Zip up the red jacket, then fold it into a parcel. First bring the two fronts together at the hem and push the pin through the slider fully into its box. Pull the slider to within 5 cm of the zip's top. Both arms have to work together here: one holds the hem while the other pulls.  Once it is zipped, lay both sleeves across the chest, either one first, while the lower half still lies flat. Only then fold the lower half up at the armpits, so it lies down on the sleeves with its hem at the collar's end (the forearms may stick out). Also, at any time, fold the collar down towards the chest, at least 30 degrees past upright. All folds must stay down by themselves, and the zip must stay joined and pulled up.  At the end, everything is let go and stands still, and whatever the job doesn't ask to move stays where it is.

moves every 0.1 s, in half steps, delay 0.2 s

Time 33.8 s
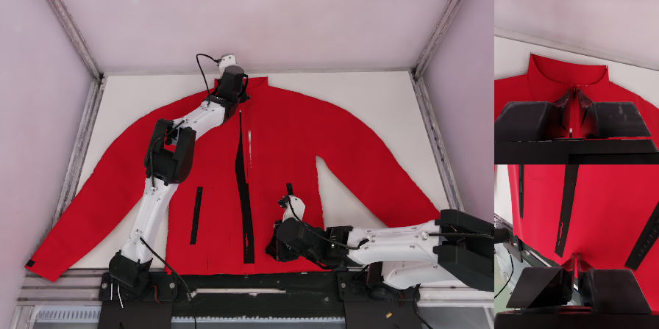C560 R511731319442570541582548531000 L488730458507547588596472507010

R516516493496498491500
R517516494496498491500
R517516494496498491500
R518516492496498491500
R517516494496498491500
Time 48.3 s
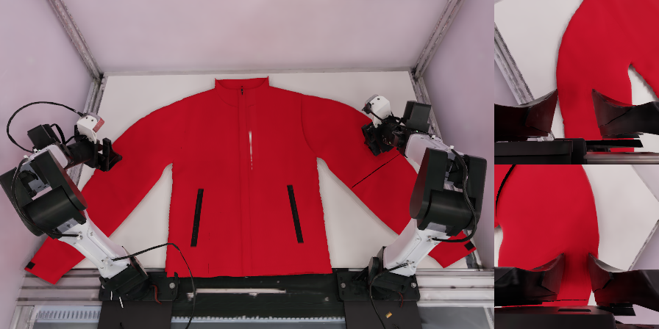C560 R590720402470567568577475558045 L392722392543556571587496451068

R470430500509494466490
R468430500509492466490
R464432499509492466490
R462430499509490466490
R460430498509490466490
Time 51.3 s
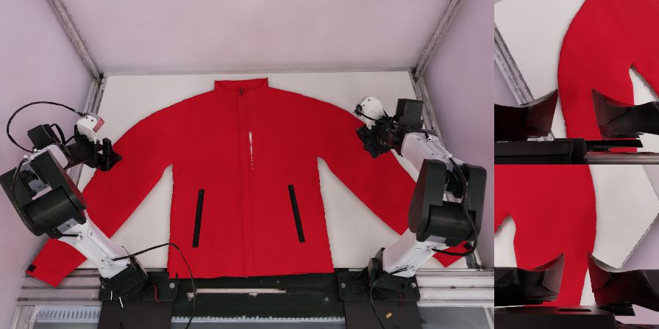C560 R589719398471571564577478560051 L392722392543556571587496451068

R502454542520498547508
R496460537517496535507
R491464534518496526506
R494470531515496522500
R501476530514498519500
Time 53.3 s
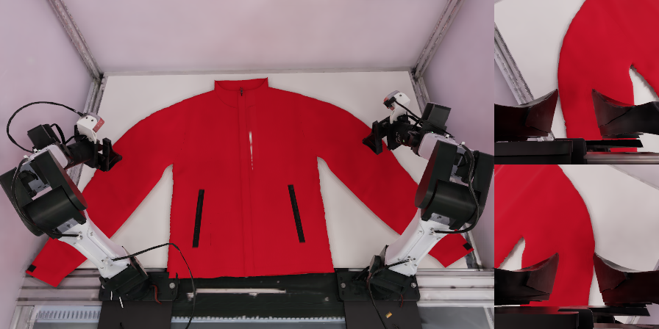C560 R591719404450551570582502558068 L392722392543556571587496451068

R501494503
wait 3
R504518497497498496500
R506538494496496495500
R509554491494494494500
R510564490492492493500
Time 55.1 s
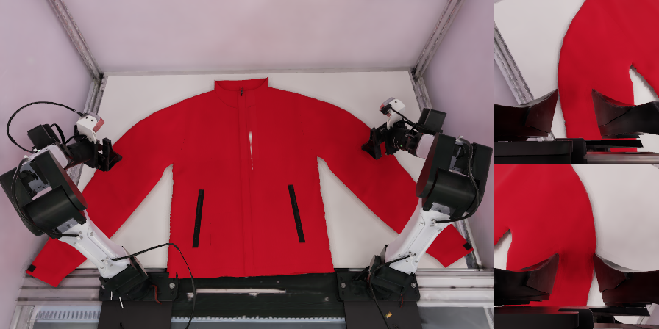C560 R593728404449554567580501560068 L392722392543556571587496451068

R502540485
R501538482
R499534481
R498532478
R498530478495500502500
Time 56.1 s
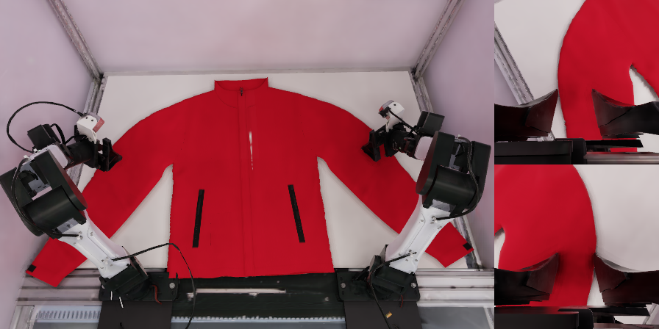C560 R592732403448554566579502561056 L392722392543556571587496451068

R503510495496500498460
R503510495496500498460
R503510495497500496460
R503510495
R503510495
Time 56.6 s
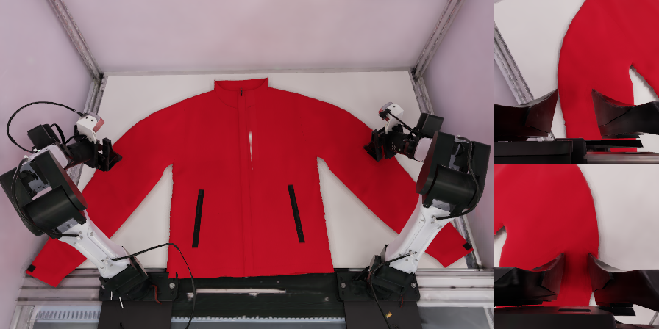C560 R593732404448553566579502561044 L392722392543556571587496451068

R503510495
R503510495
R503510495
R503508495
R501508494
R501508494
R501508494
R501508494
R501508494
R501508494
R501508494
R501508494
R501502494
R501496494
R501492494497500496490
R501488494498500492490
R500480496500500488490
R498472495500500484490
R497462496500502479490
R496452498502502476490
R492440502507502472490
R489430508510500469490
R485422510513498468490
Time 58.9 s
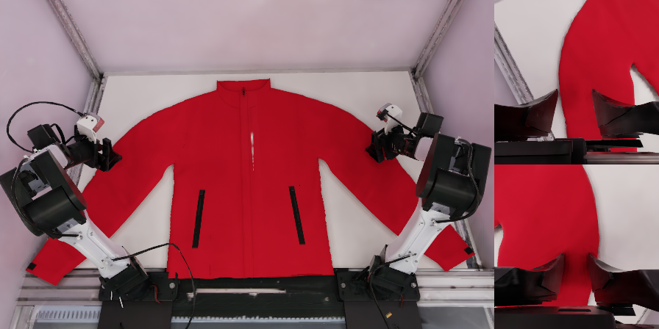C560 R594731401454560565580497560045 L392722392543556571587496451068

R483422511513498468490
R478422511515496469490
R476420510516496468490
R478432511514496475490
R483444511513496484490
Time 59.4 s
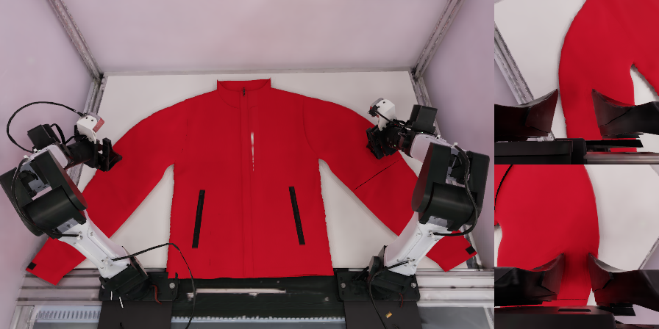C560 R592724401465567566578482560044 L392722392543556571587496451068

R485456510512496491490
R487460511512496495490
R484460512512494495490
R484460512512494495490
R487462511511496497490
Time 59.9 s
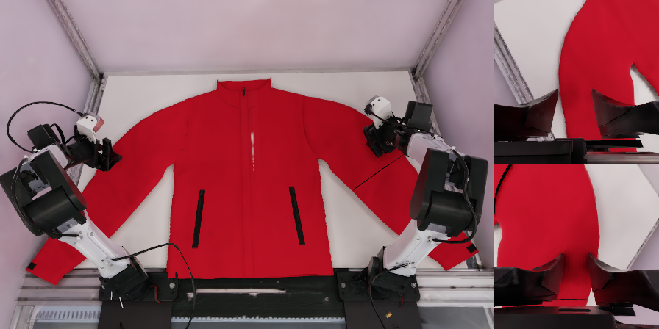C560 R592722401469568566577477560044 L392722392543556571587496451068

R489468512510496499490
R491474511510496503490
R492480510507498504490
R492484510506498506490
R492486510506498506490
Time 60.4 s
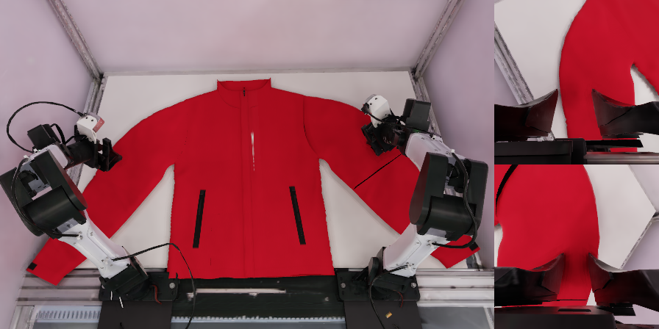C560 R591719401471568567575472560044 L392722392543556571587496451068

R492486510506498506490
R492486510506498506490
R492488510506498506490
R493490508503500506490
R496490507503500506490
R497492505
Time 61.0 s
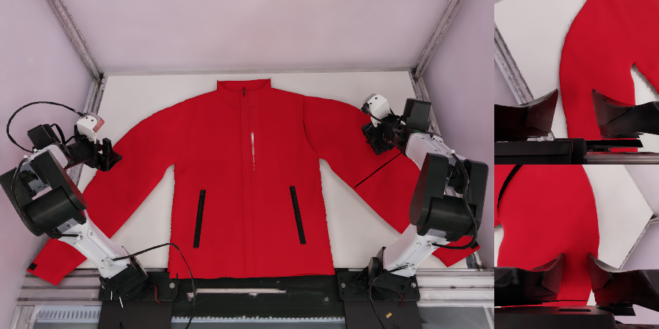C560 R591718401470567568574472561044 L392722392543556571587496451068

R498494504
R501496503
R501496503
hold
hold
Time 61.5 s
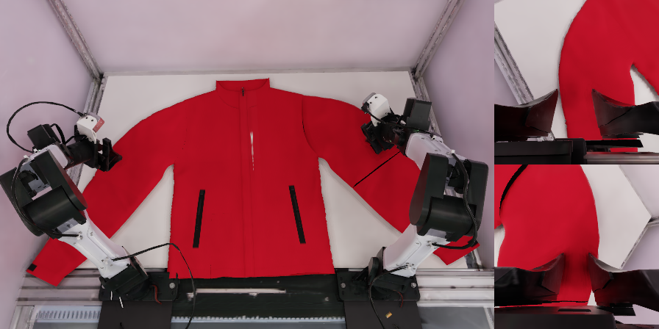C560 R590717402469566569574472561044 L392722392542556571587496451068

hold
hold
hold
hold
R504500500
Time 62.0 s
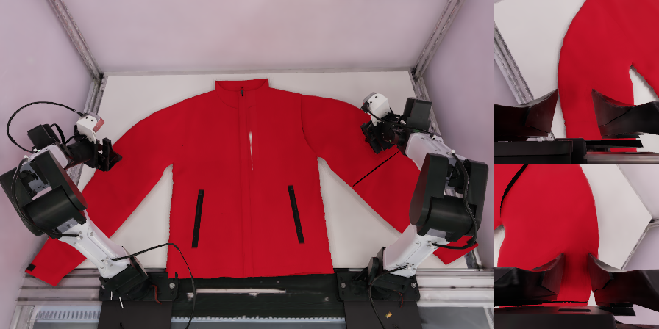C560 R590717402467565569574473561044 L392722392542556571587496451068

R504502500
R505502498
R505502498
R503498499498504495490
R499494497500502491490
R497488496501504487490
R497480496501504482490
R493474496502504476490
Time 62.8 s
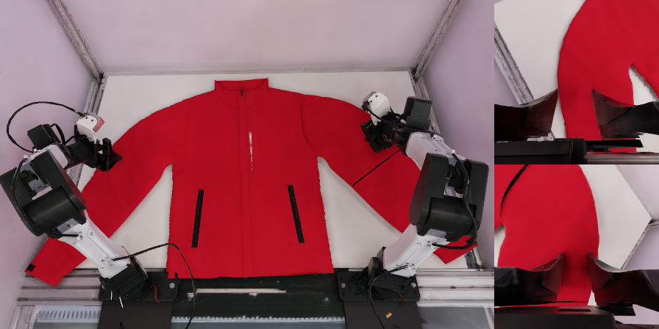C560 R589716402468565569574472561044 L392722392542556571587496451068

R493472496503504474490
R489470496504504472490
R489470494502504471490
R488470493503504470490
R488472493503502470490
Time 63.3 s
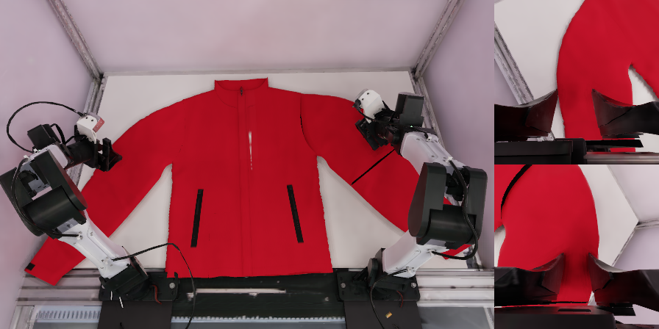C560 R586710402477567571570461560044 L392722392542556571587496451068

R486474492503502470490
R486474492501504469490
R483474493501504469490
R483474493501504469490
R482474490503504470490
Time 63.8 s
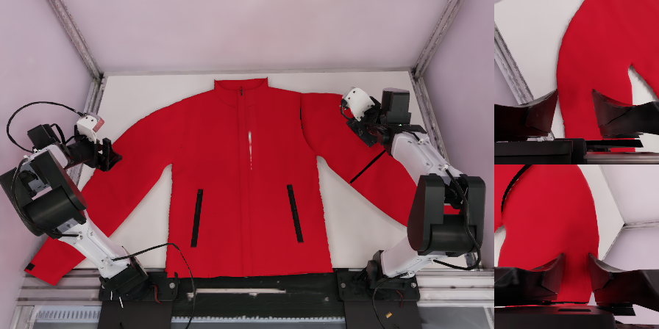C560 R582704402487568572563449559044 L392722392542556571587496451068

R482476490503504470490
R481476489503504470490
R480476491503504470490
R480476491503504470490
R478476490503502470490
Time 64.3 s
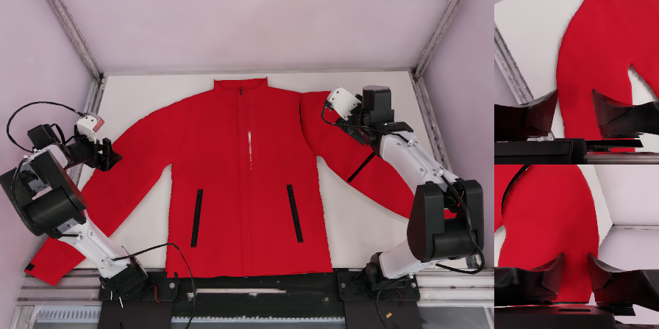C560 R577699401498567574553438558044 L392722392542556571587496451068

R478476490503502470490
R476476489503502470490
R475478488503502470490
R474480490503502470490
R474482490503502470490
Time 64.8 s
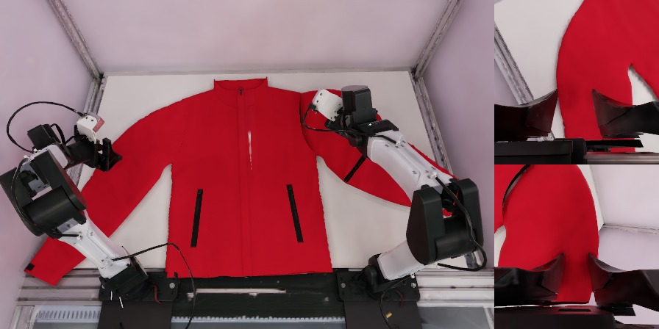C560 R572695400507565575544430556044 L392722392542556571587496451068

R474486490501504469490
R471490491501504469490
R470496493500504468490
R470504493500504468490
R472510493500504468490
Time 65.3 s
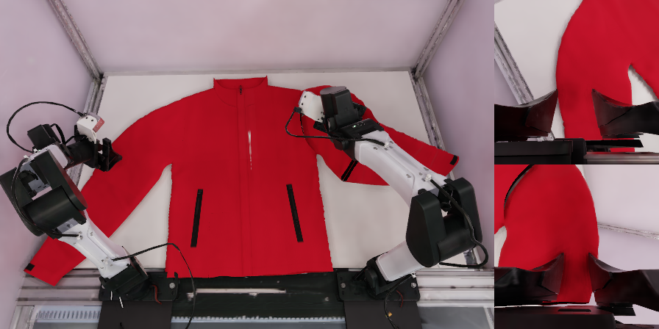C560 R564689399517560578532421553044 L392722392542556571587496451068

R470510493500504466490
R469510494500504466490
R467510493499504465490
R467508493500504466490
R467508493500504466490
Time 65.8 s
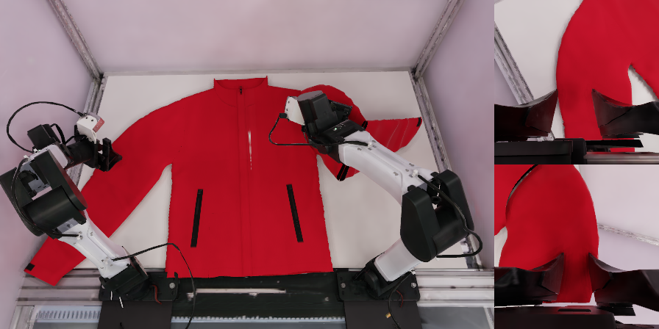C560 R558688398525555580520417551044 L392722392542556571587496451068

R465508492500504466490
R464510491501504464490
R464510491501504464490
R465512490503504465490
R465512490503504465490
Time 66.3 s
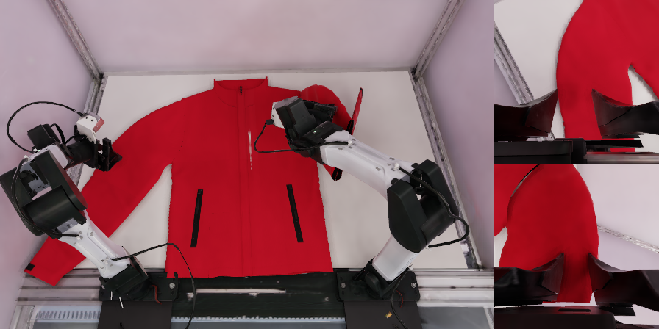C560 R551687397534549581505413550044 L392722392542556571587496451068

R465512490503504465490
R462512490503504465490
R462512490504504463490
R461514488504504463490
R461514488506504464490
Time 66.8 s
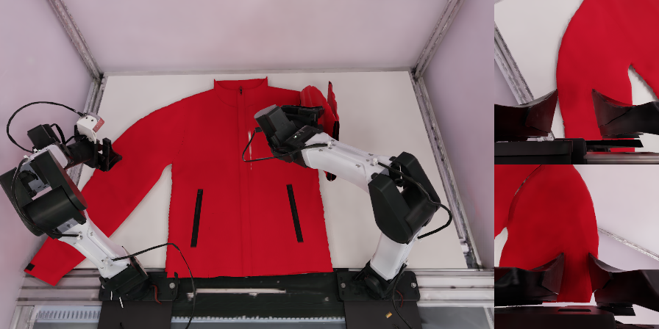C560 R544687396541541581492413548044 L392722392542556571587496451068

R461514488506504464490
R461514488506504464490
R461514488506504464490
R460516485506504464490
R460516485507504463490
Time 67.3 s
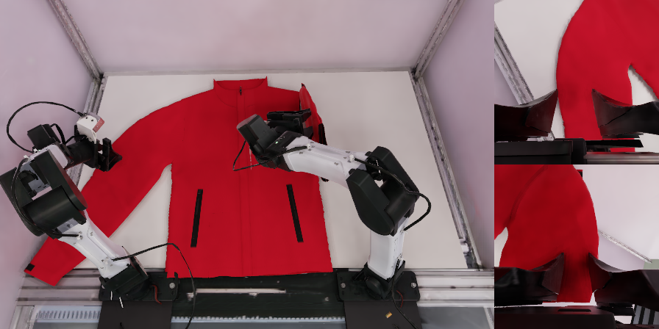C560 R537689396547533582478414547044 L392722392542556571587496451068

R463516484508504465490
R468516484507502467490
R472514485507502470490
R478508486507502474490
R480508487507504474490
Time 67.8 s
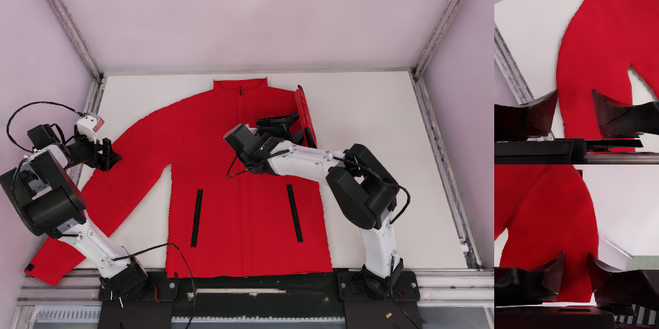C560 R531692395550526583468417545044 L392722392542556571587496451068

R480510487507504474490
R478512486506504473490
R476512485507504472490
R481508485507504474490
R487504486507504479490
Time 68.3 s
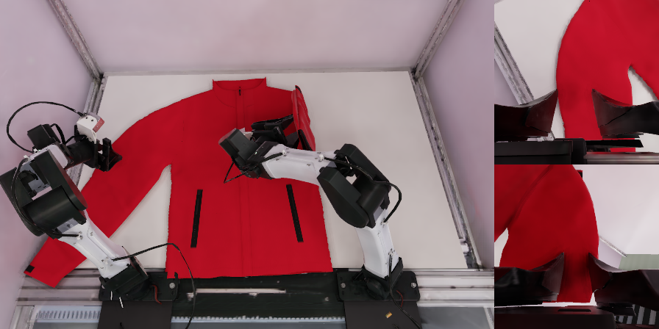C560 R528693395551522583462419544044 L392722392542556571587496451068

R492502486505504482490
R494502485505504482490
R494502485505504482490
R494502485505504482490
R496502486506504485490
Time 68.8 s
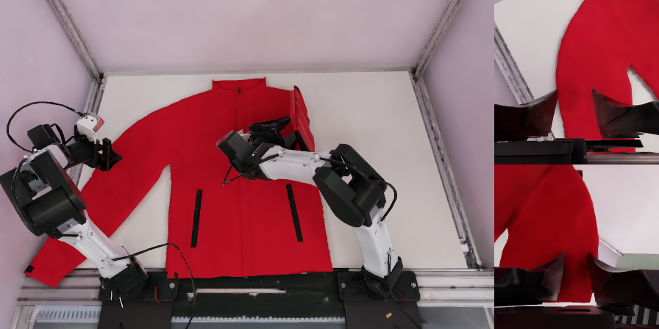C560 R527693395551520583460419544044 L392722392542556571587496451068

R500502488505504487490
R502500492503504490490
R506498494501504494490
R508500498
R508500498
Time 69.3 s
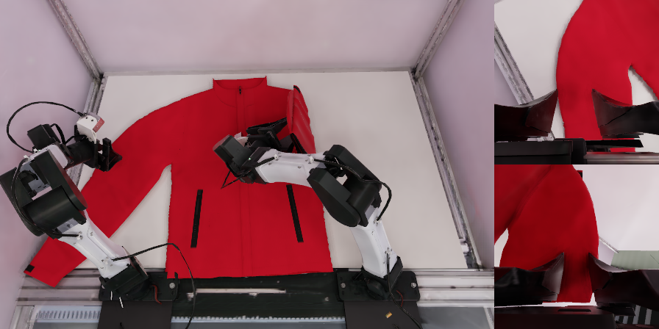C560 R525694393553515583456421542044 L392722392542556571587496451068

R507498499
R507498499
R504498500
R504496502
R504496502
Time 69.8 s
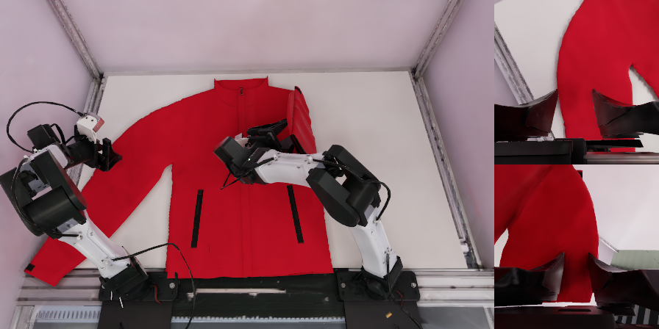C560 R526694393554515583456421542044 L392722392542556571587496451068

R504496502
R504498502
R504498502
R504498502
hold
R502498501500500500514
R500498500500500500514
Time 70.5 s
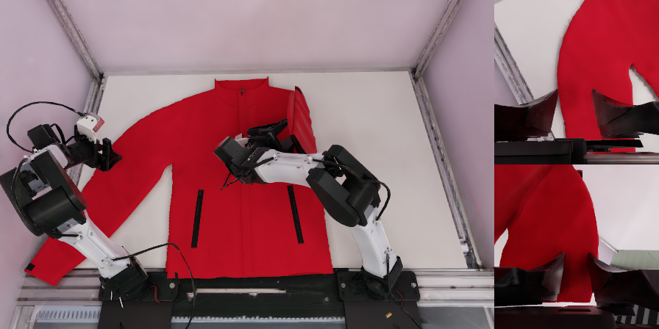C560 R526694393554515583456421543044 L392722392542556571587496451068

R500498500500500500514
hold
R496504503
R496504503
R496504503
